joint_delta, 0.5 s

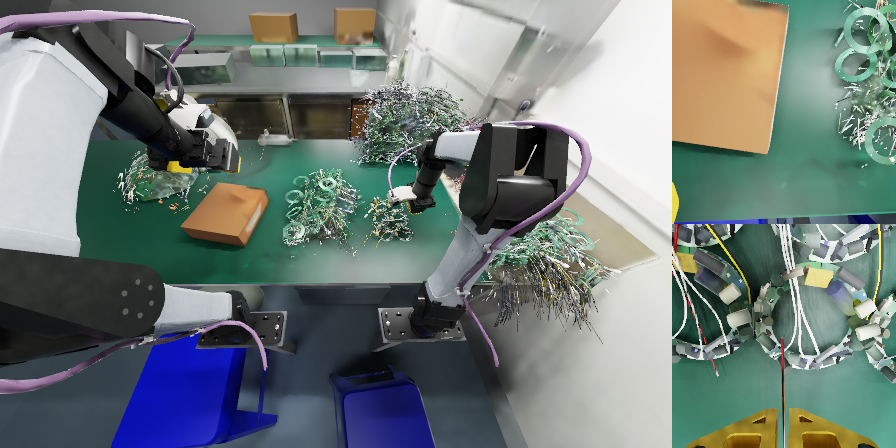R joints -8 107 78 -61 0 -104, 339 -279 64, 1 0 -100, 100 9 0, 1. L joints 12 77 97 -84 7 12, 271 264 297, 44 -3 -90, -4 -100 1, 93. Camera -85 -1 552, 61 -2 -80, -3 -100 1

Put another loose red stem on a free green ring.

R536525557459501551499
